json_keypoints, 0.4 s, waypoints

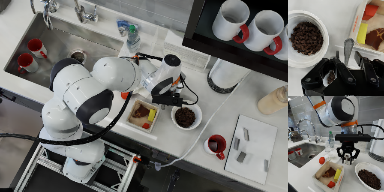R 367 -248 75, -25 -7 -96, -26 97 0, 41. Camera -8 -307 1401, 27 12 -96, 41 -91 0
{"arm": {"points": [397.5, -240.0, 190.9, 374.7, -277.1, 75.1, 359.1, -218.4, 75.2]}}

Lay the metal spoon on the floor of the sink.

{"arm": {"points": [397.4, -239.7, 191.9, 369.8, -257.8, 76.1, 364.2, -237.7, 76.1]}}
